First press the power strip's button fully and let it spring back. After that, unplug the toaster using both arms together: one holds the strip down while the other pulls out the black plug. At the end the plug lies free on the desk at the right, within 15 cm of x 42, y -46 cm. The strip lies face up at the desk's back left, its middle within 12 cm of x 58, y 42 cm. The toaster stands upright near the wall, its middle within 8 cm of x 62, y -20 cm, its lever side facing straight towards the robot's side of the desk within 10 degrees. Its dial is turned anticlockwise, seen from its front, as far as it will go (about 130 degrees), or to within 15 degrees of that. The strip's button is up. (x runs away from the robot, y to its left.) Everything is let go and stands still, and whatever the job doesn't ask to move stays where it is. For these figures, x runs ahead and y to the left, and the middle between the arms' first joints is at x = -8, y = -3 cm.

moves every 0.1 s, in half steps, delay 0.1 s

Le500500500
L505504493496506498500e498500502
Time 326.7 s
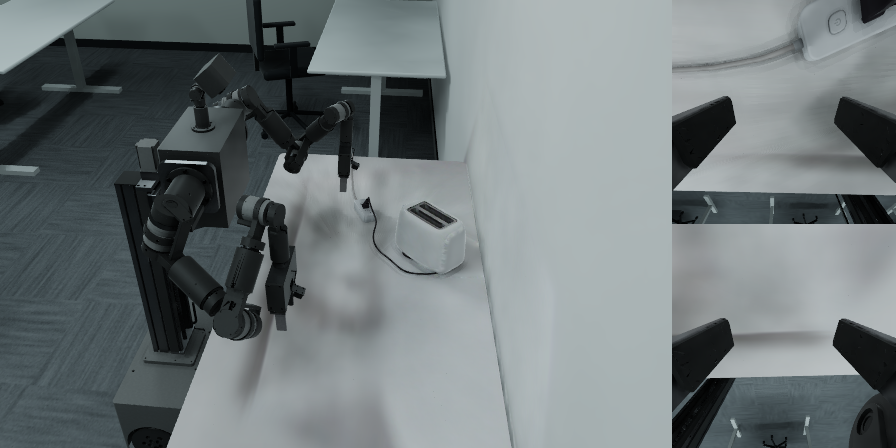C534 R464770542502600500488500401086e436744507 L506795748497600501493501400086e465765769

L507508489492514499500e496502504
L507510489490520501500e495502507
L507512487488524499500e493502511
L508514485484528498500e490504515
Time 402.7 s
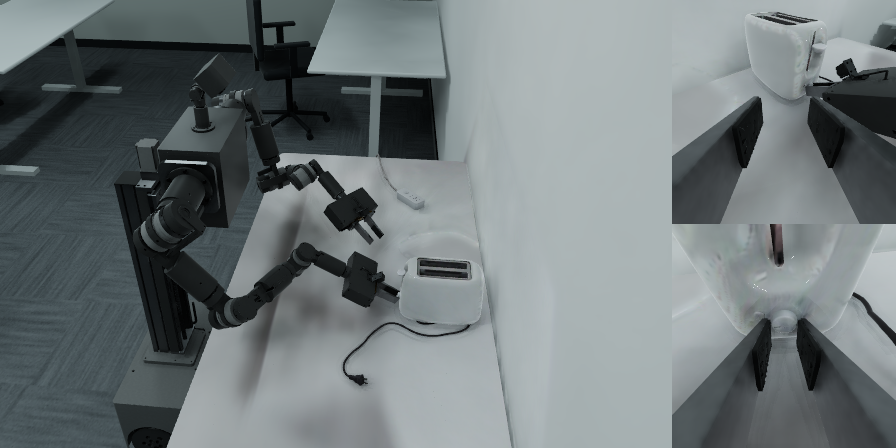C534 R543804599586550490487502401020e436772553 L529780639561547437428500431038e453779738

R500498498460500506500
R500498498462500504500
R500498498462500504500
R500498498460500506500
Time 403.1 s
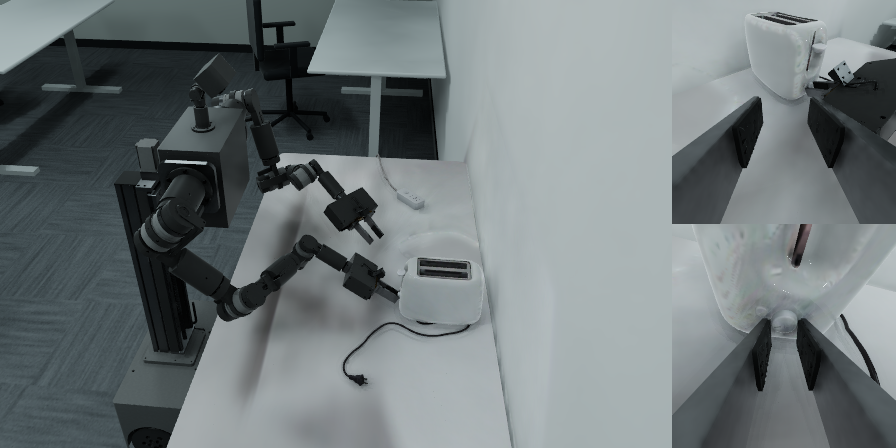C534 R543804599584548475487473405020e440769562 L529780639561547437428500431038e453779738

R500498498460500506500
R500498498462500504500
R500498498462500504500
R500498500478500502500
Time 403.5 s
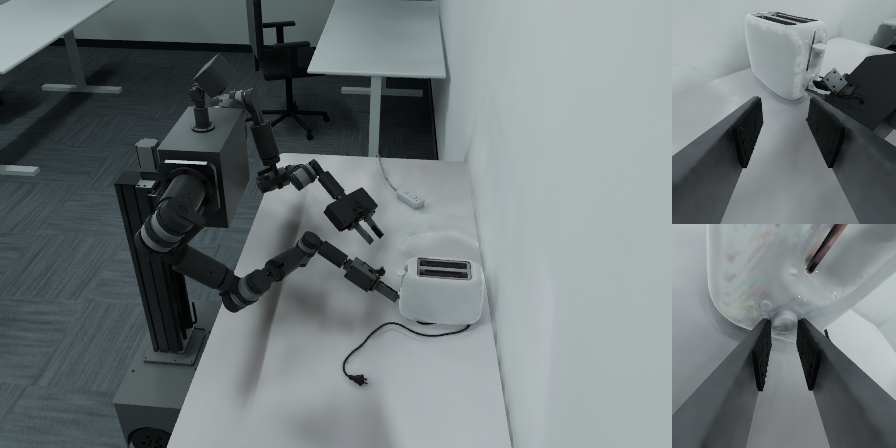C534 R543804598582542462489446417020e443766569 L529780639561547437428500431038e453779738

Re509490505
Re508492497
hold
hold
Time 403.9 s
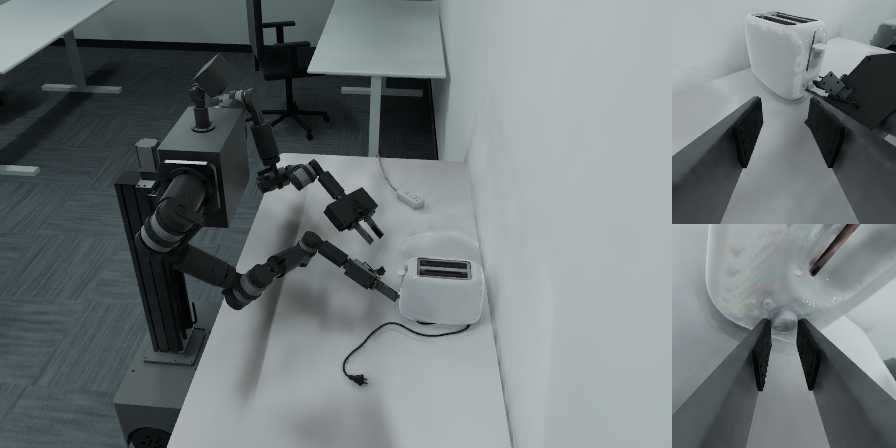C534 R543804599582542461489444418020e444764572 L529780639561547437428500431038e453779738

hold
R500500500500500500521
R500500500500500500521
R500500500500500500507
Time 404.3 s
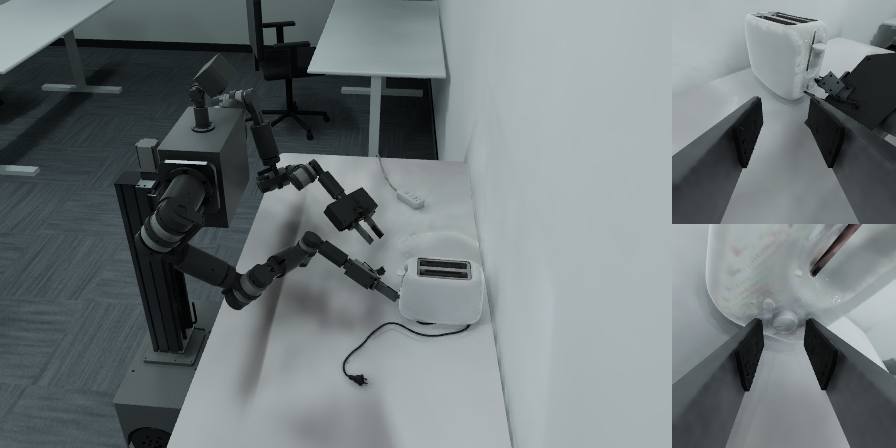C534 R543804598582542461489444418041e444764572 L529780639561547437428500431038e453779738

hold
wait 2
R492498501
R484498502
R484498502
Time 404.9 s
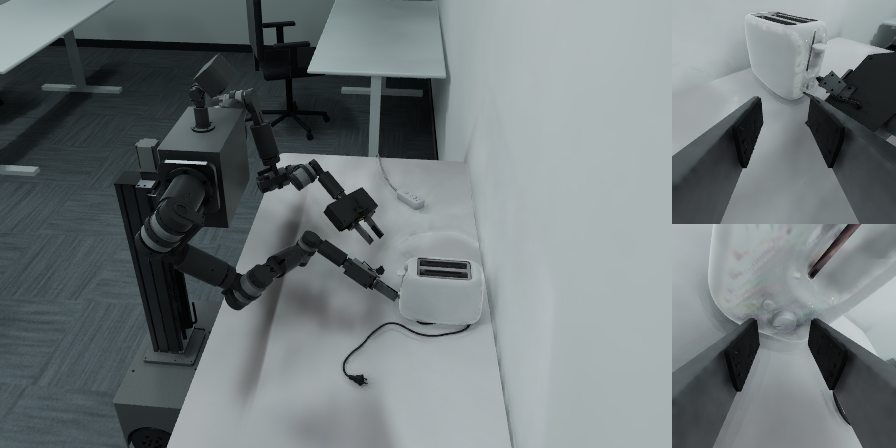C534 R542804599582542461489444418041e444764571 L529780639561547437428500431038e453779738

R486498502
R486498502
R486496502
R488496501e509492493
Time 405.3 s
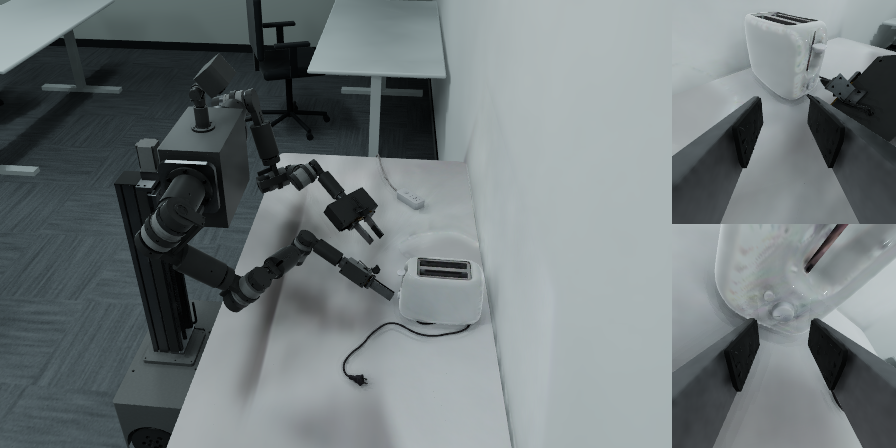C534 R538803599582542461489444418041e443765570 L529780639561547437428500431038e453779738

R490490501e513490490
R490480499
R490478501
R490478501
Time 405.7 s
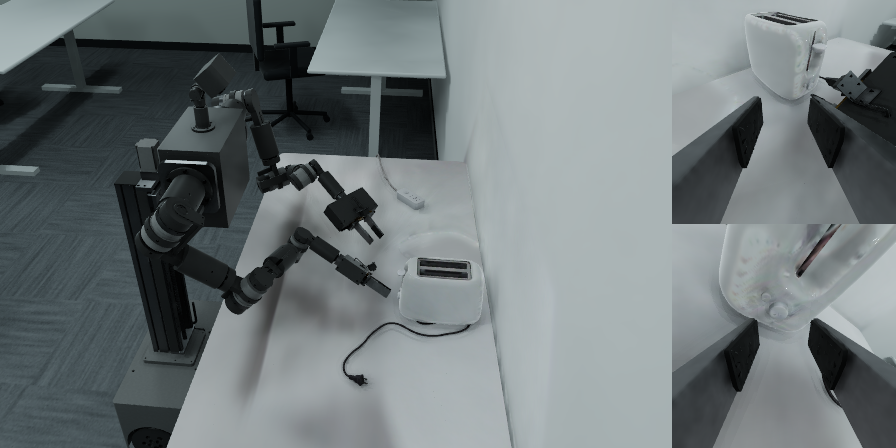C534 R536800600582541461489444418041e444764569 L529780639561547437428500431038e453779738

R494486501
R498496498
hold
hold
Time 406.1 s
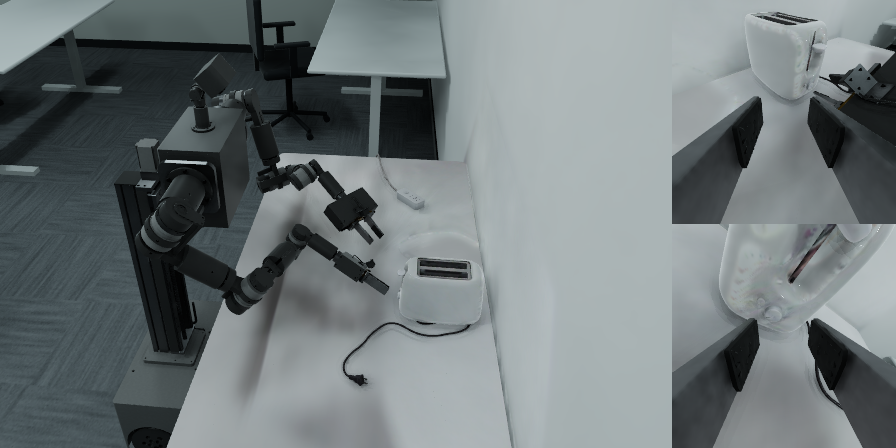C534 R535798600582542461489444418041e444764568 L529780639561547437428500431038e453779738

hold
hold
hold
hold
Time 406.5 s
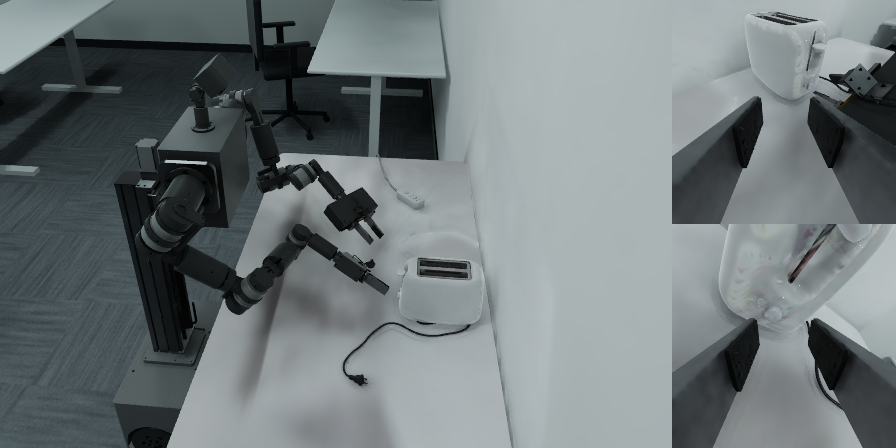C534 R535798600582542461489444418041e444764568 L529780639561547437428500431038e453779738

hold
hold
hold
hold
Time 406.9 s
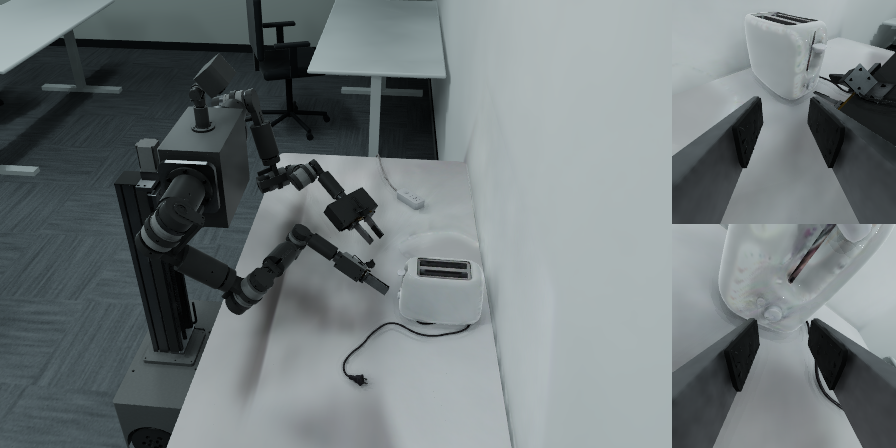C534 R535798600582542461489444418041e444764568 L529780639561547437428500431038e453779738

hold
hold
hold
hold
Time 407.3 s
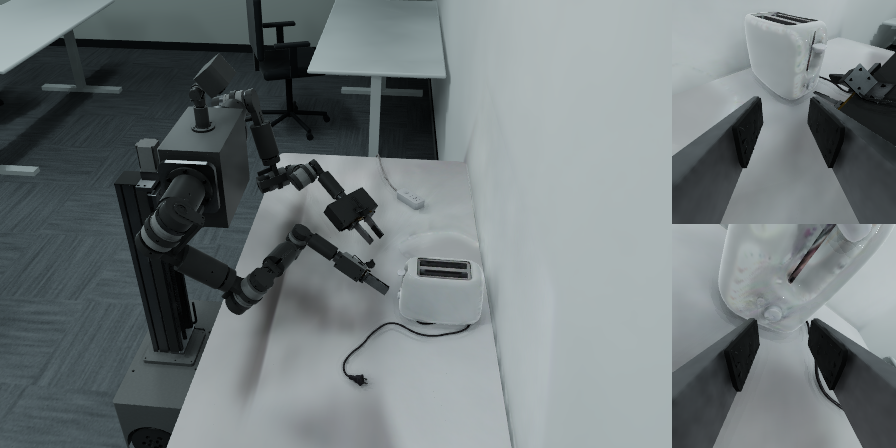C534 R535798600582542461489444418041e444764568 L529780639561547437428500431038e453779738

done
